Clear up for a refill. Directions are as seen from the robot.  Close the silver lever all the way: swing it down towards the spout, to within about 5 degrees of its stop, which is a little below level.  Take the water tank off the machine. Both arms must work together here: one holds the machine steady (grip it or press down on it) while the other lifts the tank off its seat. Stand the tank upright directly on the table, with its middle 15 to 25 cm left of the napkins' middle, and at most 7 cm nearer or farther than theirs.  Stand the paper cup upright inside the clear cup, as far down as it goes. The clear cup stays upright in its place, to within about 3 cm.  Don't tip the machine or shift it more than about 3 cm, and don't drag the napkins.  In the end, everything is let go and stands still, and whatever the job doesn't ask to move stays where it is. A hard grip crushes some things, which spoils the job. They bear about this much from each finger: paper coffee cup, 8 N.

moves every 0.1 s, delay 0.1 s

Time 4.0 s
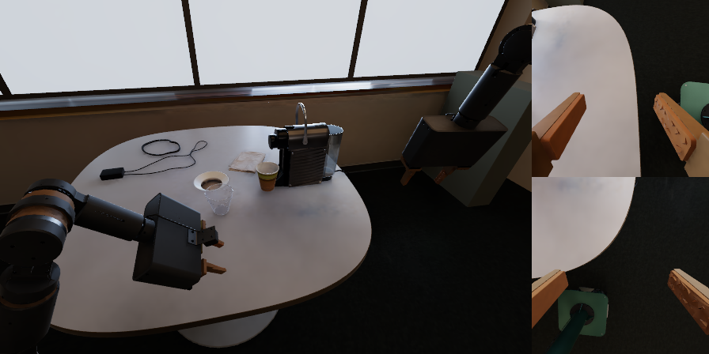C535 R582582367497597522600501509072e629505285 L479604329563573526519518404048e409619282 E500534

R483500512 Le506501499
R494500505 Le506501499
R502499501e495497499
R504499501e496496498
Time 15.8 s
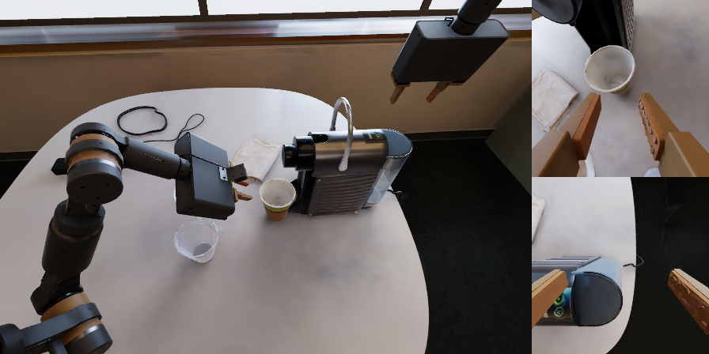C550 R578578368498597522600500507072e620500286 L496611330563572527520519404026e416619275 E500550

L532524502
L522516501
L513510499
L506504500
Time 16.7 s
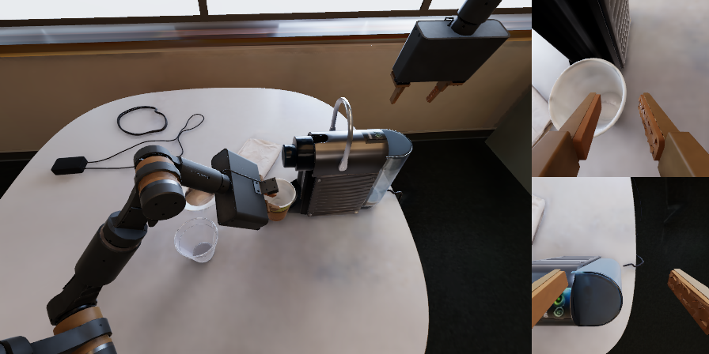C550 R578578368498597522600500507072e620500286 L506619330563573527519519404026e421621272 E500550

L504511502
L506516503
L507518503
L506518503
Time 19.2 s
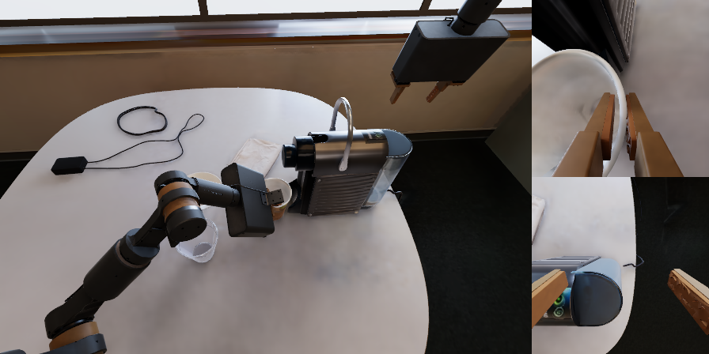C550 R578578368498597522600500507072e620500286 L508629333560571536519531407007e418626266 E500550

L492501499515500503500e494515480
L492501499515500503500e497516476
L490494497510500502500
L487486497506500502500
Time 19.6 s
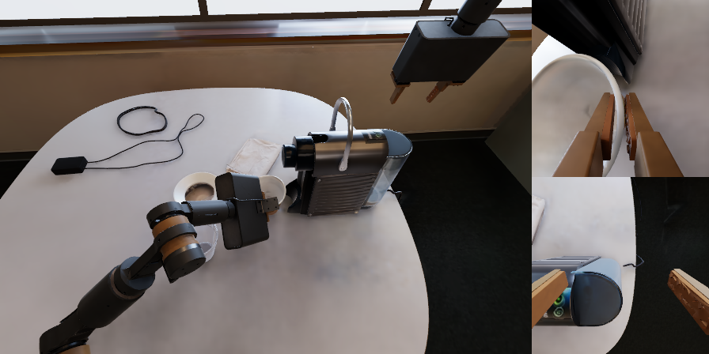C550 R578578368498597522600500507072e620500286 L504628332558565550517550415007e416630260 E500550

L487477499504500501500
L487471499e511497502
L490468500e518494504
L496467499
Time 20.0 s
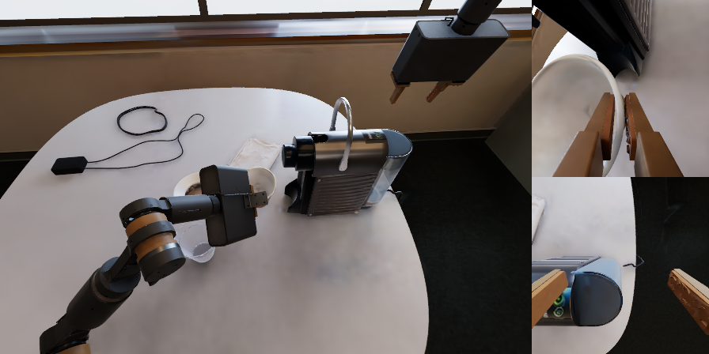C550 R578578368498597522600500507072e620500286 L498617332557564552517553417007e418628262 E500550

L497468500
L497469501
L497474501
L498479500e514491505
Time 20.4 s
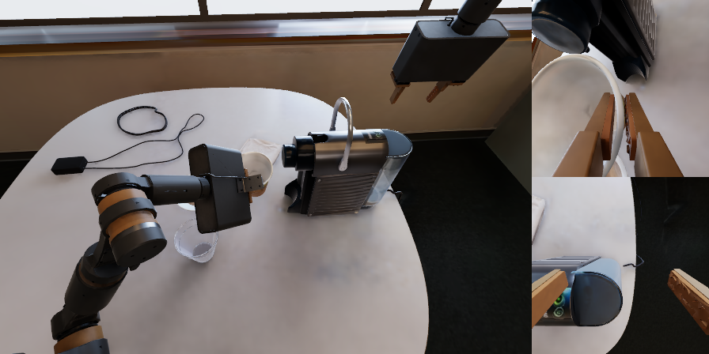C550 R578578368498597522600500507072e620500286 L497605332557564552517553417007e422624267 E500550

L499486500e513495501
L500492500
L500496500
hold
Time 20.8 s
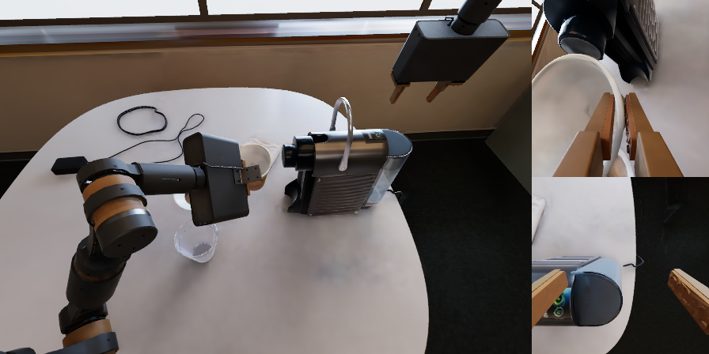C550 R578578368498597522600500507072e620500286 L496601332557564552517553417007e426622268 E500550

hold
hold
L498500499500502500500
L496500497
L491500494500504500500
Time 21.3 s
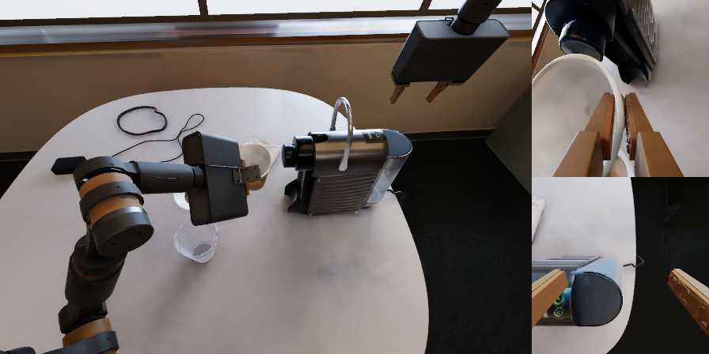C550 R578578368498597522600500507072e620500286 L496600331558563551516553417007e424622269 E500550

L487500491500508499500
L481501488500510500500
L478501485500511500500
L475501483500513500500
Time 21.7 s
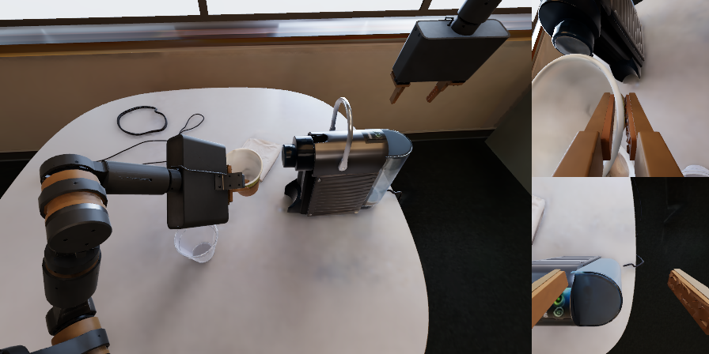C550 R578578368498597522600500507072e620500286 L489600325566563541503553415007e417624269 E500550

L472501482500514500500
L471501482500514500500
L471501482500514500500
L471500482500514500500
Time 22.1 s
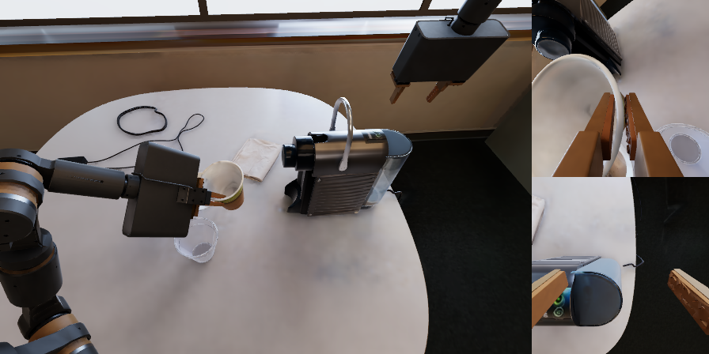C550 R578578368498597522600500507072e620500286 L477601316574563524483552417007e406625269 E500550

L471501482501514500500
L471501483501514500500
L471501482500513500500
L472502483500514500500
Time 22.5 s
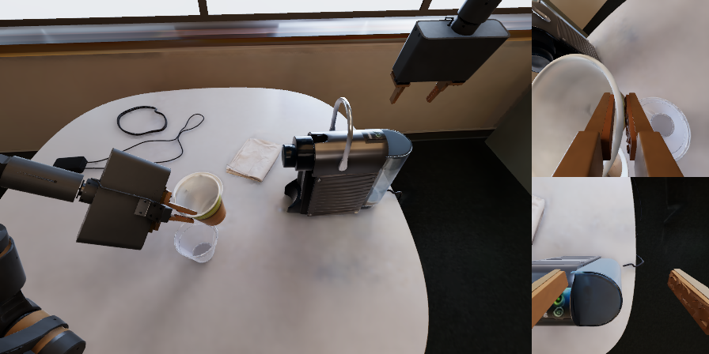C550 R578578368498597522600500507072e620500286 L464601307578563507464553423007e395624269 E500550

L474504484500514501500
L484509491497508505500
L494515498495503508500
L501519501494501510500
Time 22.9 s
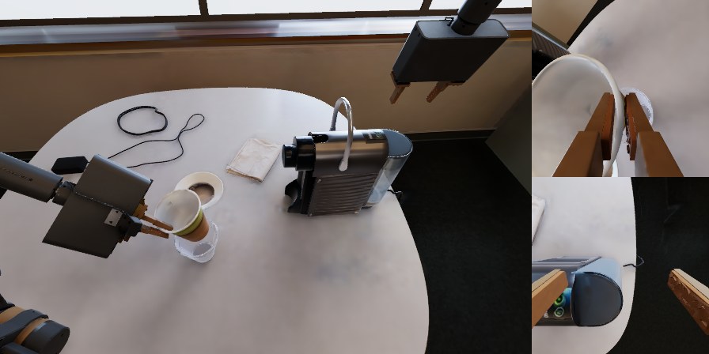C550 R578578368498597522600500507072e620500286 L457605303574567494450548427007e388622270 E500550

L505522503494500512500
L505522502496501509500
L504521501497501506500
L501519501498500503500
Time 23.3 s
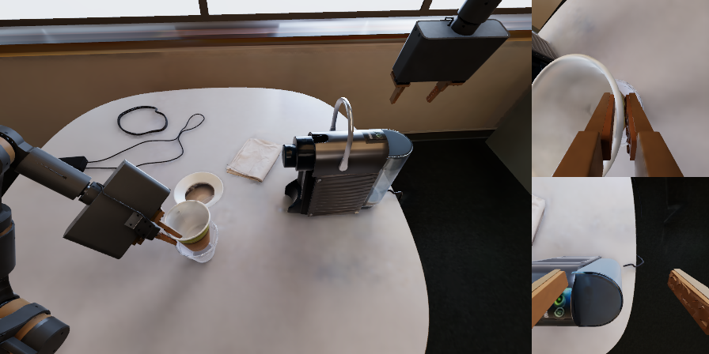C550 R578578368498597522600500507072e620500286 L459615304563577489444535425007e389621272 E500550

L500516500
L500511499
L500507499
L500503500
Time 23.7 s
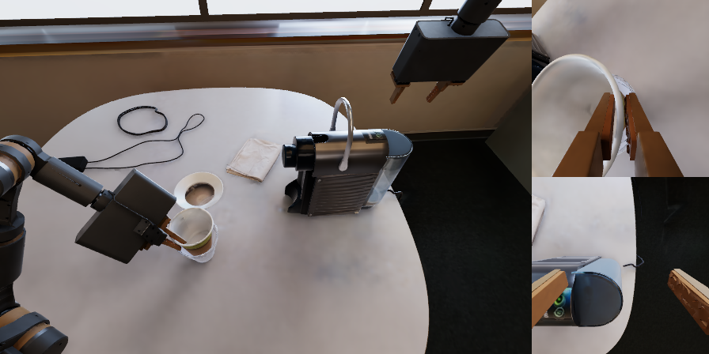C550 R578578368498597522600500507072e620500286 L459620304563577488444534425007e388623270 E500550

hold
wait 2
L500502500
L500503500
L500506500
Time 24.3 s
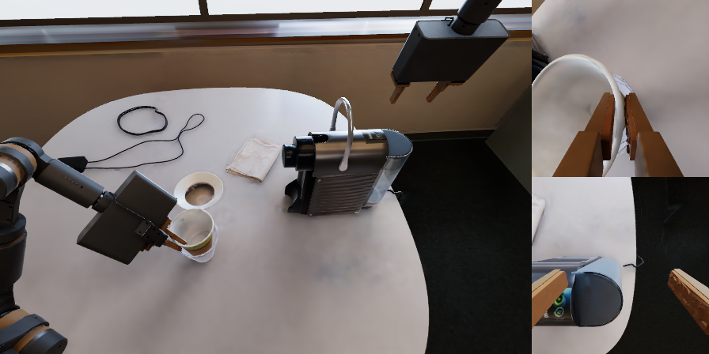C550 R578578368498597522600500507072e620500286 L459620304563577488444534425007e388624268 E500550

L500508500502500500500
L500509500
L500509499
L500507499
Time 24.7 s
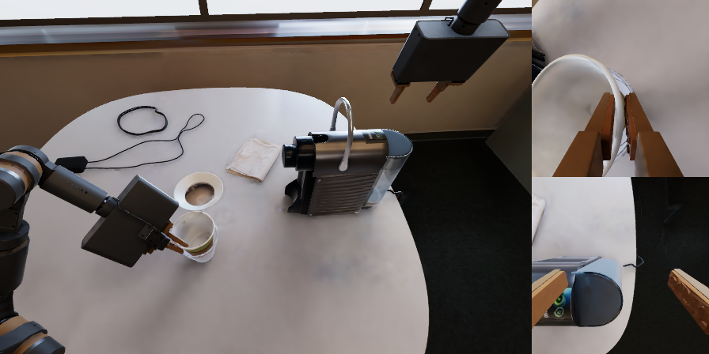C550 R578578368498597522600500507072e620500286 L459624304563577489444536425007e388625266 E500550

L500505500
L500502500
hold
L500500500500500500510
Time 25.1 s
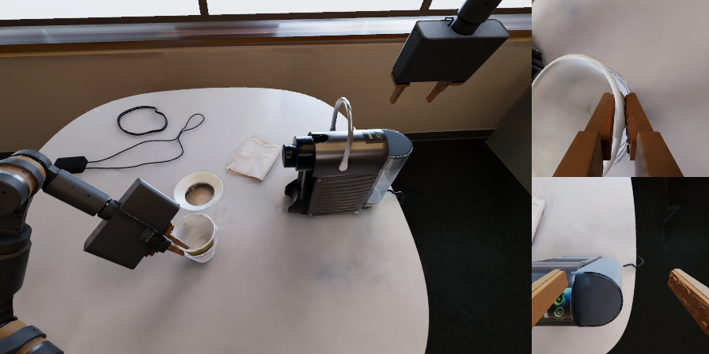C550 R578578368498597522600500507072e620500286 L459625304563577489444536425007e388626265 E500550

L500500500500500500510
hold
hold
hold
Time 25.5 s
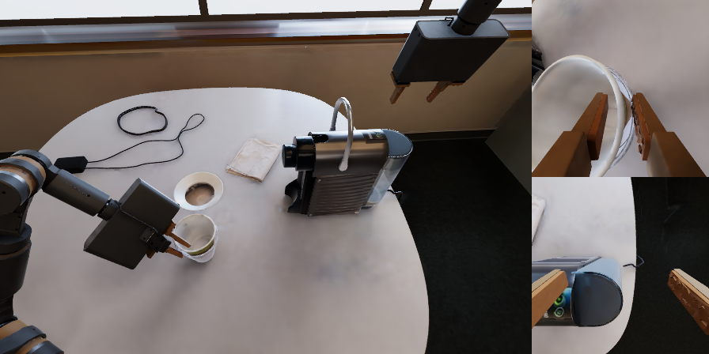C550 R578578368498597522600500507072e620500286 L459625304563577489444535425016e388626266 E500550

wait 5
L499492498
L498485496
L497469493
L495454490
L514451504500494496500
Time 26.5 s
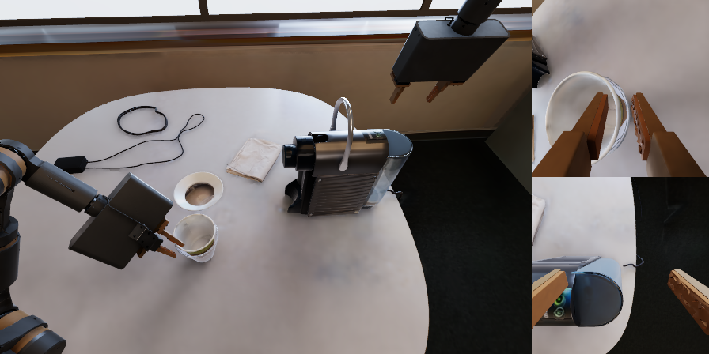C550 R578578368498597522600500507072e620500286 L457613300563577488444534424016e390622271 E500550

L533454518498488493500
L544460524497485492500
L551465530497484492500
L552468530497484491500
